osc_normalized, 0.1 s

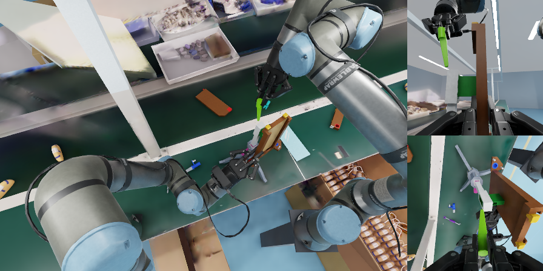R 346 -137 428, -37 27 -89, -80 -57 16, 17. L 240 -145 267, 52 -74 42, -82 -57 1, 18. Camera -80 39 1008, 46 1 -89, -1 -100 -2

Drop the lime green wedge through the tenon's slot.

[0.000, 0.000, 0.000, 0.000, 0.000, 0.000, 1.00, 0.013, 0.011, 0.001, 0.000, 0.000, 0.000, 1.00]
